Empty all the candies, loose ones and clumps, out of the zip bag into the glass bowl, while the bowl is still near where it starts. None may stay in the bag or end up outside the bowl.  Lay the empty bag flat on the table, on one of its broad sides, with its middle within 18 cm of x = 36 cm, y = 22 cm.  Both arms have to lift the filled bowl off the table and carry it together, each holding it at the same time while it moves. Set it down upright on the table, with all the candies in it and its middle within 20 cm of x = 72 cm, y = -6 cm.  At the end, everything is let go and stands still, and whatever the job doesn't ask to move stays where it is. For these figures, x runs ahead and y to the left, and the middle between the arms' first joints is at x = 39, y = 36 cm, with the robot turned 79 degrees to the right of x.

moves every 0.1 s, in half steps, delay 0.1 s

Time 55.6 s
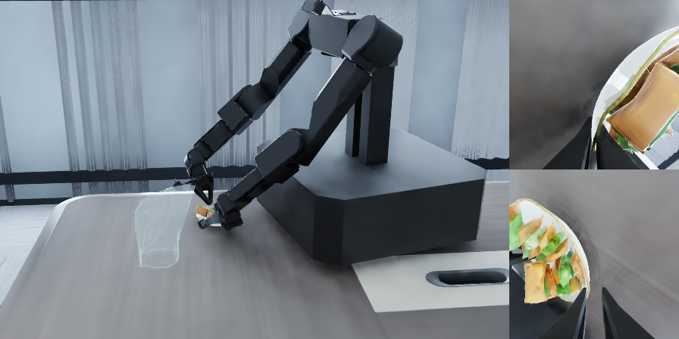C520 R460722755535578449471561573015e494630798 L477726724496571571459434563004e528636667

R508510473
R506512477
R506512479
R502508482
R497502484
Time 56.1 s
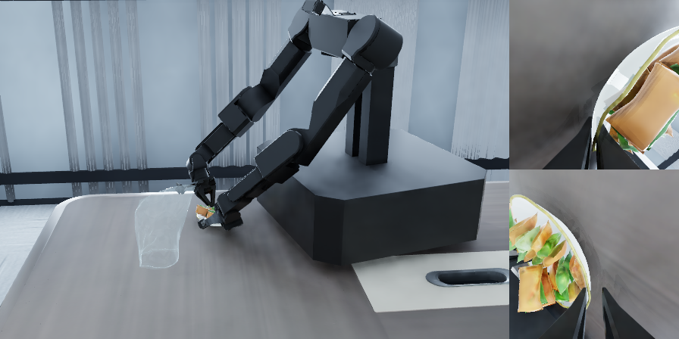C520 R462724753536578448471562573016e494631796 L477726724496571571459434563004e528636667

R497500486500500500484
R497498486499498502484
R498502495500500500494
R498502495500500500495
R498502495502500501495
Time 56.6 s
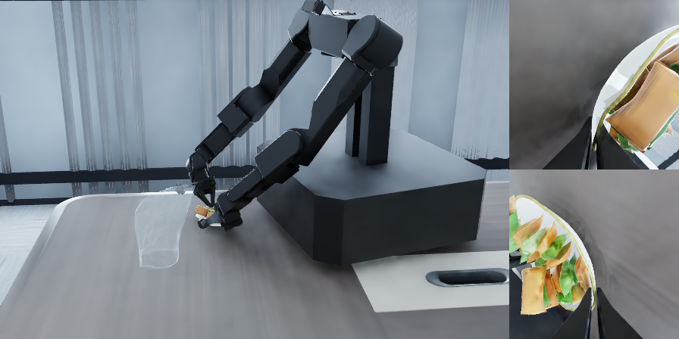C520 R461724752536577447470563572005e494631795 L477726724496570571459434563004e528636667

R498502495
R499502496
R499502496
R499502496
R499502496
R499502496
R499502496
R499502496
R499502496
R499502496
R499502496
R499502496
R499502496
R500498494 L500494500
R499492491 L499488497
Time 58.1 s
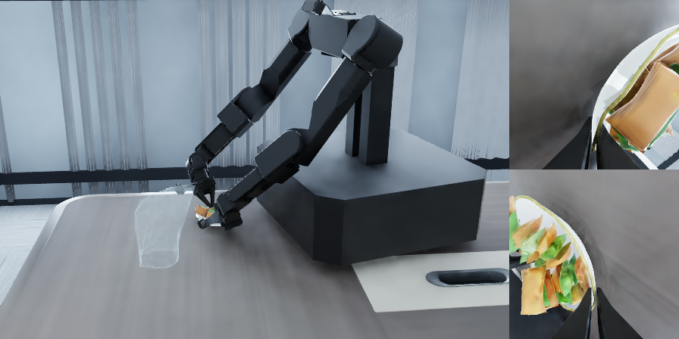C520 R461724752536577448471562573005e494631795 L477726724496571571459434563004e528636666

R495476483 L496474488
R497462484 L493462489
R494448481 L492448487504502506497
R490442475 L490442481504500506497
R486440455495496502495 L489442460502498505497
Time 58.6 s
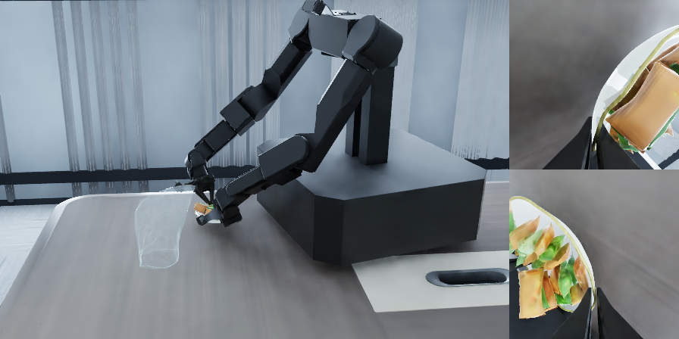C520 R461718747536578450471561574005e496631799 L477720719497572569458436564004e532637656

R489442443495494502495 L490444450504496506497
R498456434495494502495 L500458441504496506497
R509470427495496502495 L511472434502496505497
R513482441 L513484447
R518490443 L521492446
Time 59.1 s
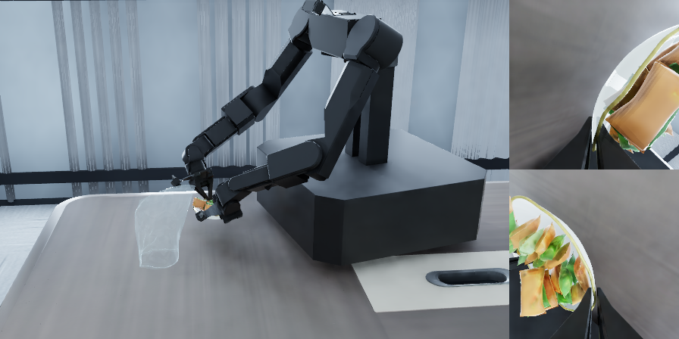C520 R461709733537578449470562572005e497632799 L477711705495571570458435563004e539637641

R525494437497496501495 L528498446
R526498439 L528500444
R529498436 L534502442502496501497e550504463
R529496436499496502495 L533500444e551504465
R525496441 L528500446
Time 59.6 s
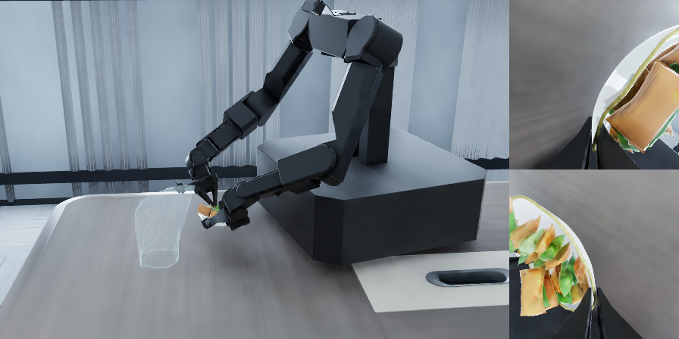C520 R467709720538578450468562572005e498635793 L483711692493571570457435562004e547636631

R527498435 L528498440
R530498434497496501495 L528498440500498500497
R527496442 L528500446
R529498438 L531502443502496501497
R529496432 L532500439
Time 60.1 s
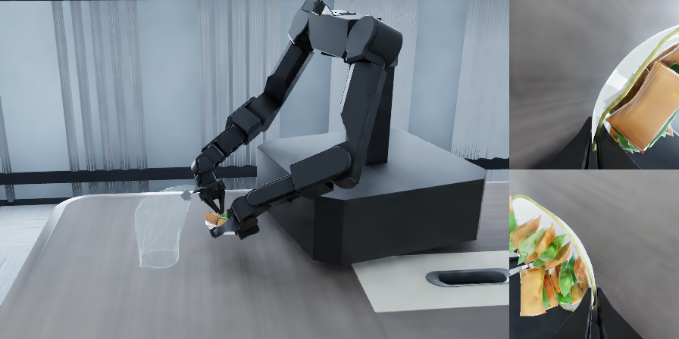C520 R473710705538578450467562572005e499638784 L490712678493571570457435562004e555635623

R527496437 L529498442
R527496435496496499495 L528498440
R528496434 L527498442501496503497e540494478
R524498440 L527500444e538496482
R524498434 L524498439
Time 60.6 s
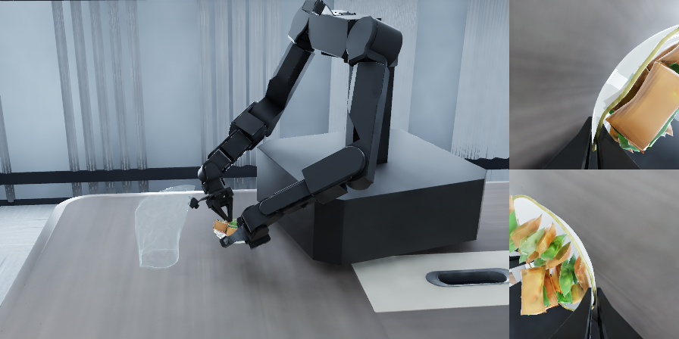C520 R481711691540577450467563571005e501641775 L498713664492571570456434561004e563632617

R520496433499498502495 L520500437499496502497
R516494438 L518500443
R522504440499494502495 L524506445499492502497
R526512439499494502495 L530516445501492503497
R524510451 L524514456502494501497
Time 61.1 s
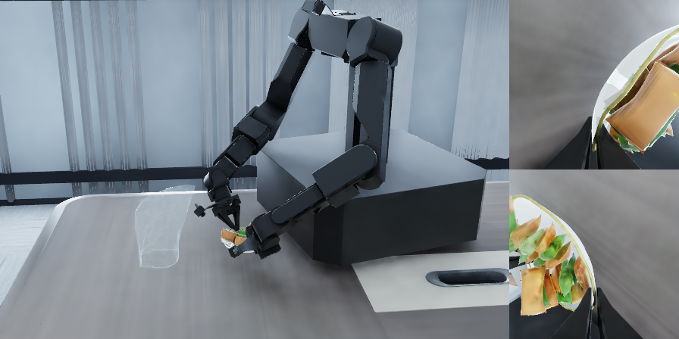C520 R487712678540578451465562570005e502642764 L504714650491571570455434561004e569630612

R524518458500494500495 L526520463500492500497
R519528458499492502495 L527532467499490502497
R524538462501492498495 L532540469502490501497
R527538467503494499495 L530540475503492499497
R512530483 L519534483501492498497
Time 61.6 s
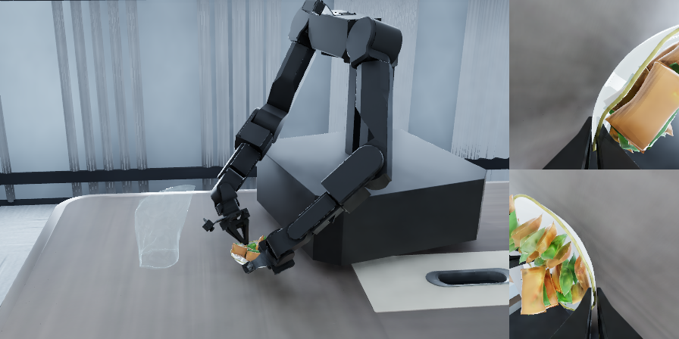C520 R494719667542577452462563567005e503640750 L513721641488571569453435559004e572630612

R503526491 L508528490500494500497
R498518495 L502520494
R499514497 L499514496
R492504497500500500514 L497508497500498500515
R494504500502500501513 L497506503500498500515
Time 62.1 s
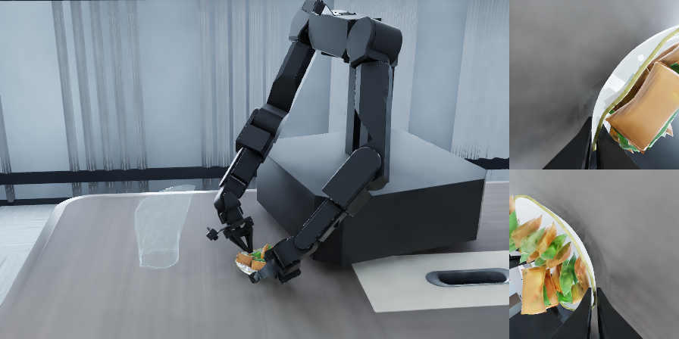C520 R496724665543577453461563567006e503638742 L516726639487571569451434558005e571632614

R497504503503500499511 L497506503500498500512
R497496497 L496502505
R498496495 L496502505
R498496495 L495502507
R498496495 L495502507
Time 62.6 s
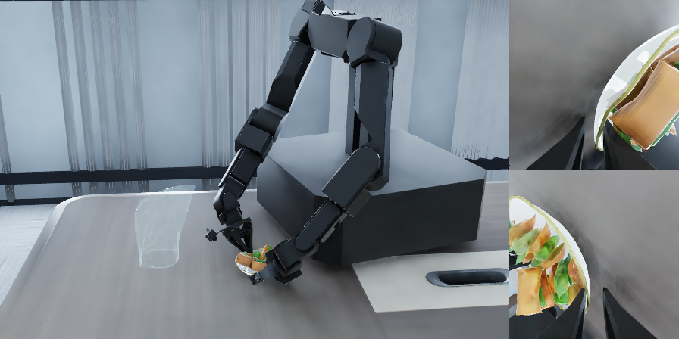C520 R496725665543577453461562568017e502637741 L516727639487571569451435557017e571632614

R494488500 L498494499
R489478507 L503488486
R479458516 L508470467
R473448535 L507452450
R484432539501502504506 L512434432e552464457
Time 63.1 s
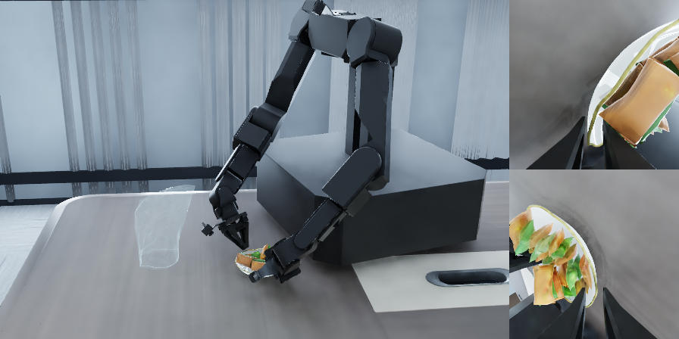C520 R492719667543579455460561569017e501638746 L516724638487570570451434557017e573631612

R492410527502504507506 L514424433e556460456
R505382504500500513512 L515420446
R507372498503500516510 L521422452
R501386496501498515517 L514442467
R496410499503496514512 L509464480
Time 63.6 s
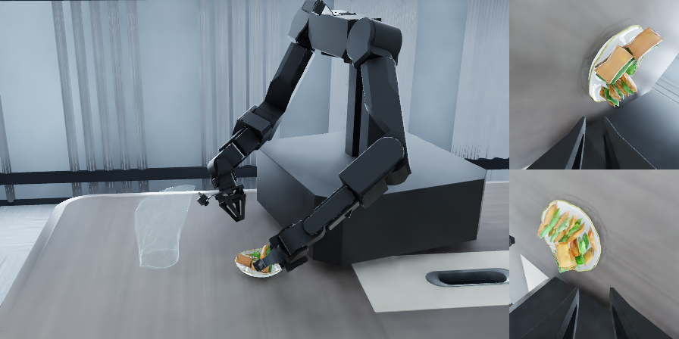C520 R489697673536585461460551576033e500640761 L519707623486571569451435557017e583622603

R483426505508500513507 L508480490
R459426502509502516514 L507488498
R446428497509500516513e434446489 L505494498
R444438497511500517507e427436484 L506496496
R436448500513500517513 L508498494
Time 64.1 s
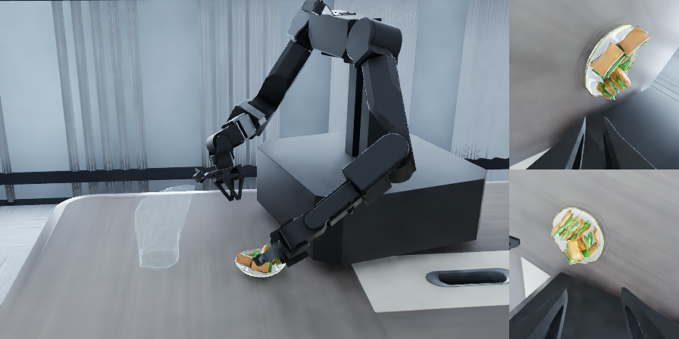C520 R483681673527592470458539582054e492634760 L519703622486571569452434558017e585619601

R435458498514502515513 L509498493
R435466498514504514508 L508496494
R432468493515504512513e449430465 L505498493
R436464483515502512513e449422458
R433462485516502514508
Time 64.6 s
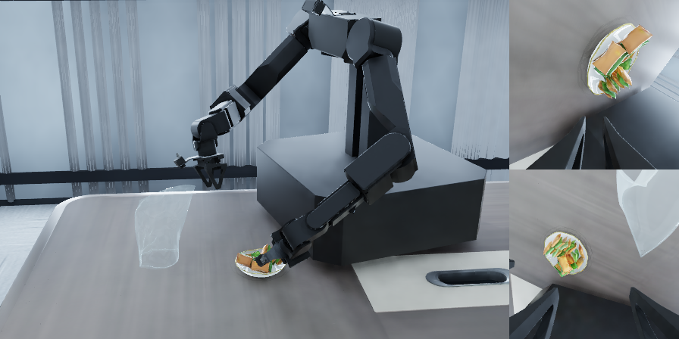C520 R467671673515597481456524587074e479619754 L520703621486571569451434557017e585618600

R433468485514504514513
R445476489513502511512
R450478493511502510507e477438464 Le494492494
R458480493510502508500e479438469 Le494492494
R473486499508500507500 L507504498
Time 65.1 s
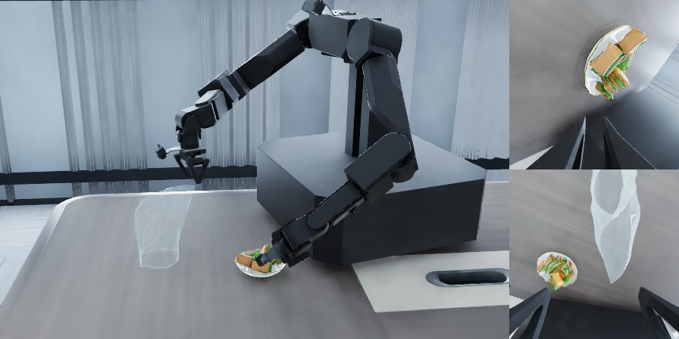C520 R452664670506599492457510590090e472605744 L520703622485570570451433556017e585618600

R481498493505502504510 L495496496
R487510493504500501510 L494496498
R486510493506500502506e499476474 L494498498
R483502494e495470477 L497498497
R479494494504500506500
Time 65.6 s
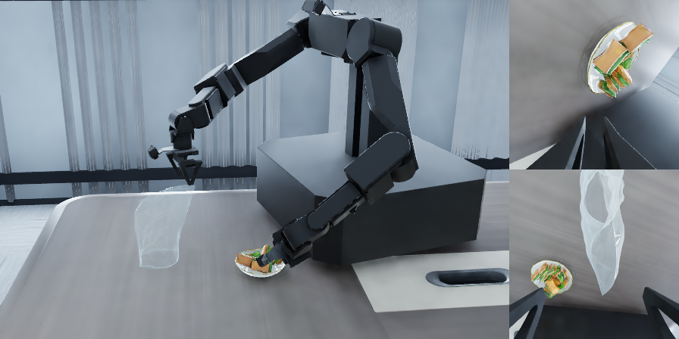C520 R447665670502600496458504591099e471599740 L520703621486570570451434557017e585618600

R485498495502500505500
R494506494504498501500
R492506493504498501500
R492500493e500480481
R498496493e497482490
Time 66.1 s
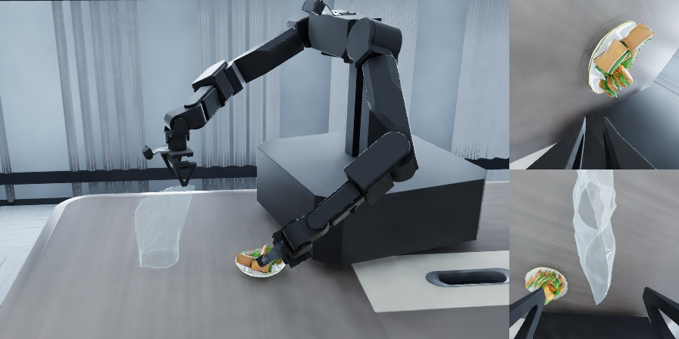C520 R443665669500600499459501591099e471595736 L520703621486571569451434557017e585618600

R499494497
R501498496
R503500497
R503500497
R503500497
R503500497
R503500497
R503500497
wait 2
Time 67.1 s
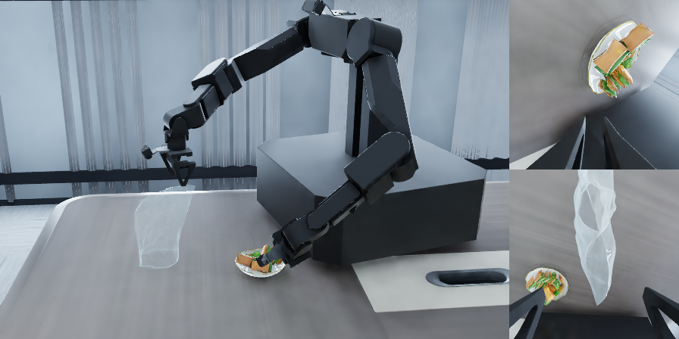C520 R443665669499600500459500591099e471593735 L520703621486571570451434557017e585618600

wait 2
R498514499
R496526499499502502500
R494550500
R497576503
R503582510502508494500
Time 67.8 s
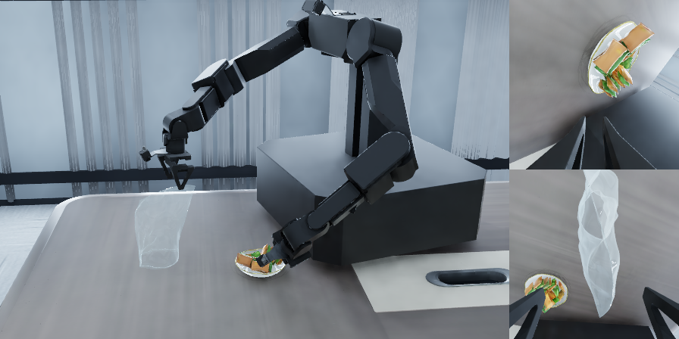C520 R440668666496600498457500590099e472594732 L520703621486571570451434557017e585618600

R504568512502508494500
R500544511501506496500
R501530509501506496500
R504520506499504496460
R507514505499504496460
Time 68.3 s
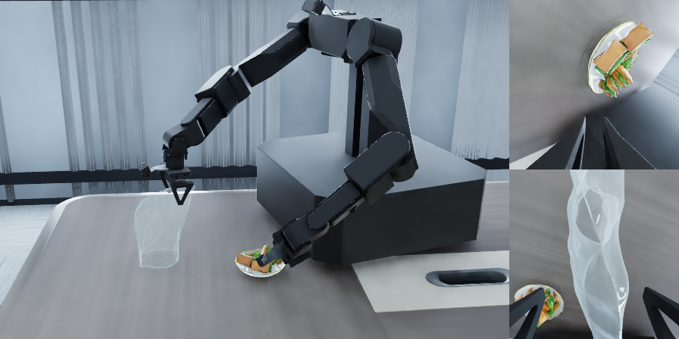C520 R440679667496600499459499591092e476599728 L520703621486571570451434557017e585618600

R507512505499502496460
R508512503499502496460
R508512503499504496460
R509512505499504496460
R506510506499502496460
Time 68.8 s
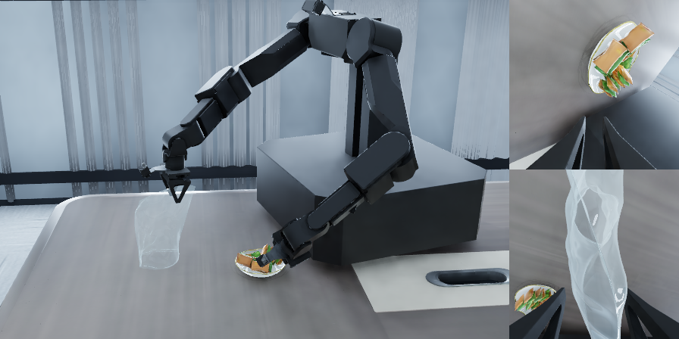C520 R440679667496600499459499591057e476599728 L520703621486571570451434557017e585618600

R508494507
R506478506
R524472523489498494490
R531470545479500494490
R532480552477498492490
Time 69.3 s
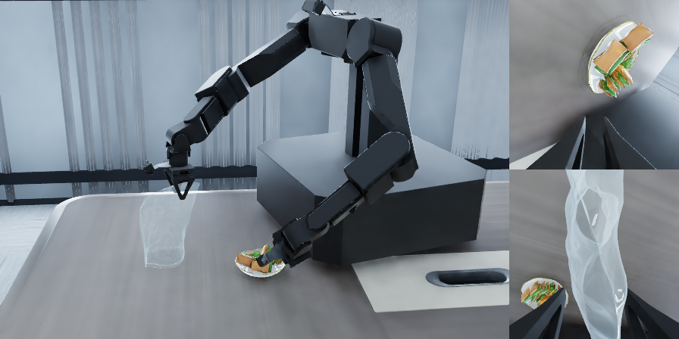C520 R444676669499600496460504592057e474601734 L520703621486571570451434557017e585618600

R544488548478496490490
R555484537474496491490
R556482535471496492490
R546492555476500491490
R546492555476500489490
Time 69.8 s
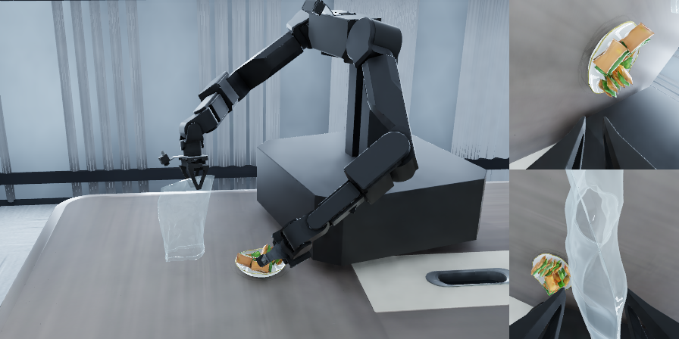C520 R455676681508597476461525589057e472611762 L520703621486571570451434557017e585618600

R548490551476498491490
R546492549476498491490e538542596
R549494554476500491490
R547498553476502491490
R546500557477500492490
